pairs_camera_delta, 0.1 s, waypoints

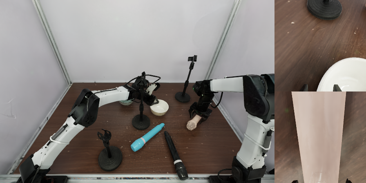R 351 165 774, -5 81 59, 71 44 -55, 57. L 121 62 855, 74 29 60, 48 39 -78, 32. Camera 645, 0 -78 -63

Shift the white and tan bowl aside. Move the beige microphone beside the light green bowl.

R: position x=-2 y=+6 z=+2 rotation rx=+0.3 ry=+0.0 rz=-0.8 grip=-1 | L: position x=-1 y=-3 z=+1 rotation rx=-0.4 ry=-1.5 rz=-1.2 grip=-1
